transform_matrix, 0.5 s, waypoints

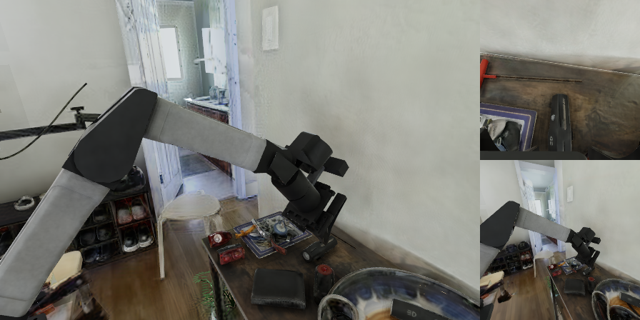R 564 9 76, 64 11 -76, 17 -99 0, 59. Camera 218 -370 438, 40 86 -33, 90 -44 -6
matrix: 0.751 0.166 0.639 0.564 0.124 -0.986 0.111 0.009 0.648 -0.004 -0.761 0.076; gripper: 0.059

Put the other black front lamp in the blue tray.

matrix: 0.746 0.176 0.642 0.591 0.131 -0.984 0.118 0.017 0.653 -0.004 -0.757 0.024
